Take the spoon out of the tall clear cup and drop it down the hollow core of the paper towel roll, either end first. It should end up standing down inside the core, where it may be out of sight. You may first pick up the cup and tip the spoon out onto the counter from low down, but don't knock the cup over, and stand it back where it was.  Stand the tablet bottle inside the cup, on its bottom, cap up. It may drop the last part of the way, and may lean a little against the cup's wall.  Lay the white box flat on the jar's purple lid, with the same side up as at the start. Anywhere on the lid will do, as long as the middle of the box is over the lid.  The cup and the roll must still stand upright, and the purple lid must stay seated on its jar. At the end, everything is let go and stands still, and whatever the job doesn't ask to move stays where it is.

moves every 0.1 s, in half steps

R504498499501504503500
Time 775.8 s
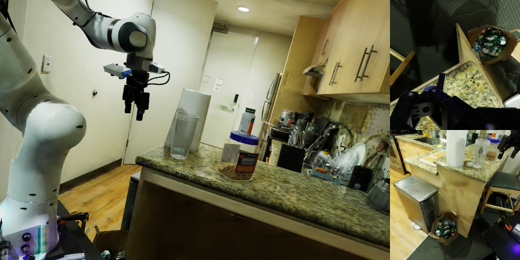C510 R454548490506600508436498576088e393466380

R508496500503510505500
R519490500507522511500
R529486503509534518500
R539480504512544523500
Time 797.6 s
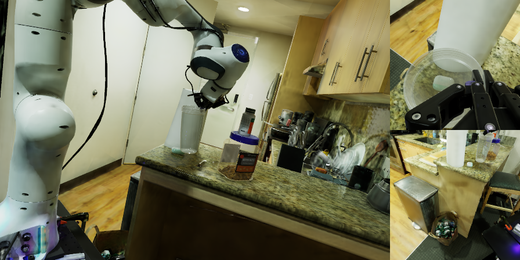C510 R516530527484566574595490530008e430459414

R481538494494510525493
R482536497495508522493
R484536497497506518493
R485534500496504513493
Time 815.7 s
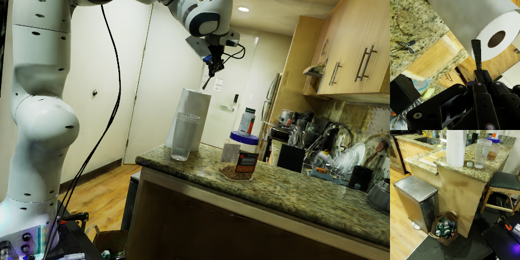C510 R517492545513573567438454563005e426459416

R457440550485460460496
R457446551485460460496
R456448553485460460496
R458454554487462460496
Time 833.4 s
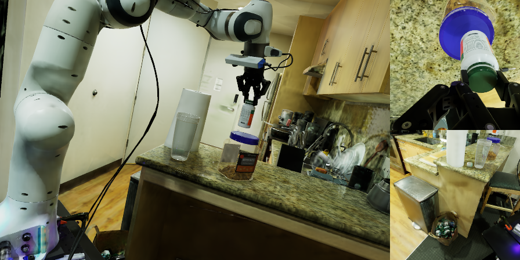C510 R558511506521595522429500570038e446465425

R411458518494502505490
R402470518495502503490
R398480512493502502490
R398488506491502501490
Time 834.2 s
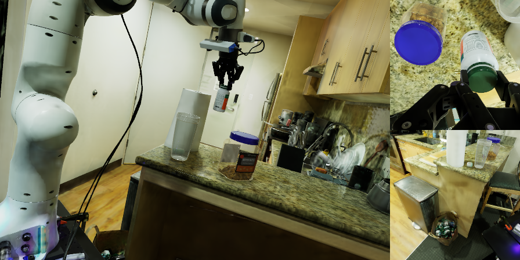C510 R531502519518596523428497569038e434461421

R395506501492504498490
R398510499492504498490
R428510490492504498490
R437512489493504496490
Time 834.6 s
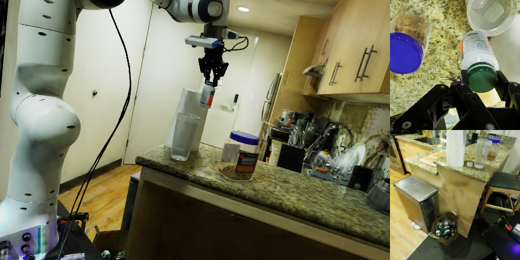C510 R517502522517596523428497569038e429460418

R445512487493504496490
R449514490493504496490
R452514493495504494490
R459512491495504494490
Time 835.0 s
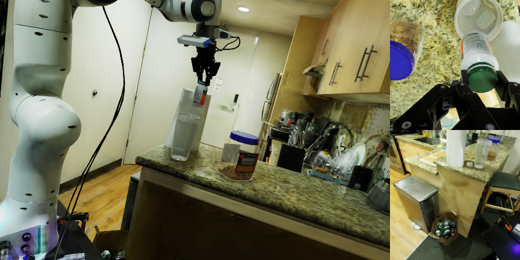C510 R510504524516596522428497569038e426459417

R468510488495504494490
R475508486495504494490
R479508487495504494490
R480508490496504492490
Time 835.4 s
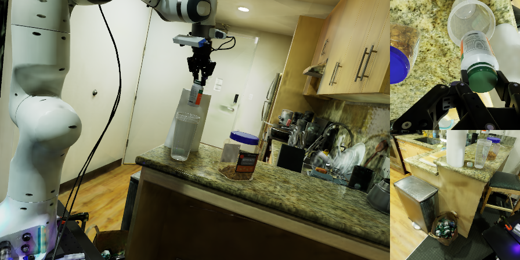C510 R506504525516596522428496570038e424459416

R480508490496502492490
R478510489496502492490
R483508486495502494490
R488506484495504494490
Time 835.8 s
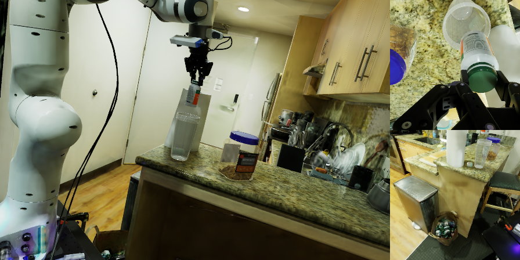C510 R504505526517596522428497569038e423459415

R495504484495504494490
R497504484495504494490
R497504484495504494490
R497504484495504494490
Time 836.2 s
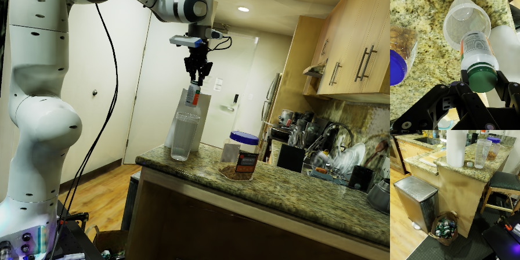C510 R504505525517596521429498570038e423459415

R496504486495502494490
R497502491
R498500493
hold
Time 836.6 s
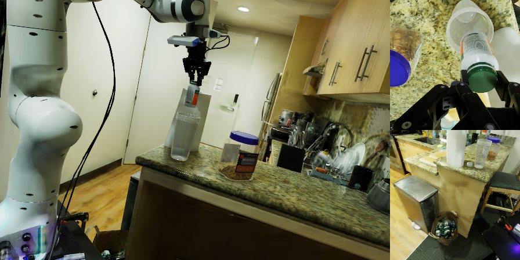C510 R503505524520596519429500571038e422458414

hold
hold
R504502501
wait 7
R501506503
R504514501
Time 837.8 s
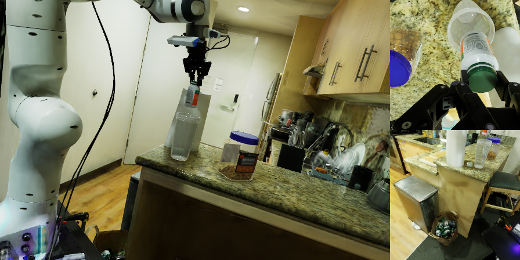C510 R503506523520596519429500571038e422458413

R504536499
R505556497
R503578497
R501592496
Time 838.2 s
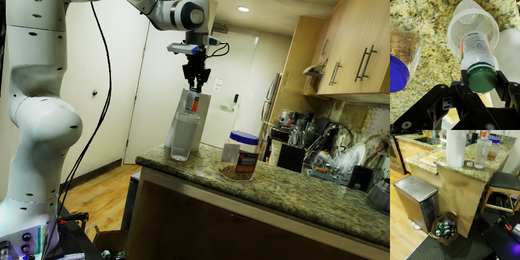C510 R504514524520596519429500571038e422458413

R497572495
R497572495
R497574495
R497558495
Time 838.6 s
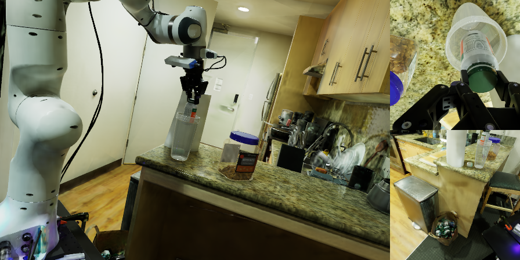C510 R504525524519596519429500571038e422458413

R495564494
R497560497
R497548497
R499546497
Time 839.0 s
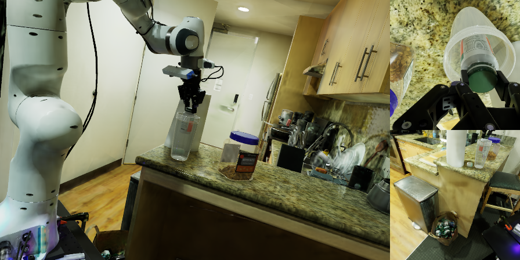C510 R504534523519596519429500570038e422458414

R498540499
R498534499
R498530499
R500526500
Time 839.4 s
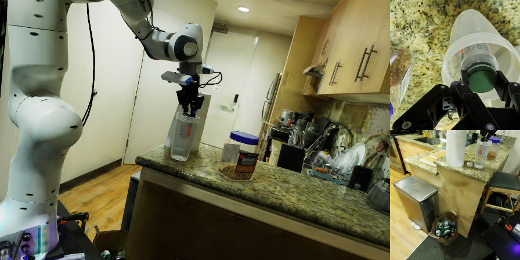C510 R504539523519596519429500570038e422458414

R500524500
R500522500
R500518500
R500518500
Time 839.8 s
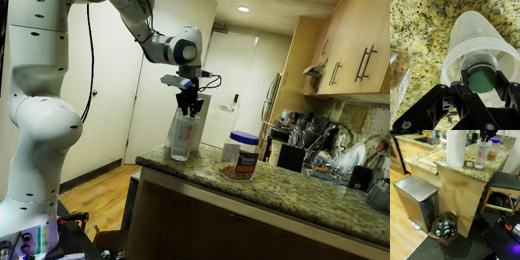C510 R504542523519596519429500570038e423459414

R500518500
R500514500
R500508500
R500504500500502500514
